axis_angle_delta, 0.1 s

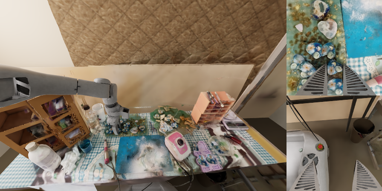R 25 -341 -198, 49 2 -87, -1 -100 -3, 119. L 469 202 20, 0 0 -100, -100 7 0, 44. Base. Camera 53 27 618, 81 0 -58, 0 -100 0

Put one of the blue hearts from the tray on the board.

right position: 0.0 0.0 0.0
left position: 0.0 -0.1 0.4; rotation: -0.37 -0.38 -0.85 0.4; gripper: 4.0
base: 0.0 0.0 0.0
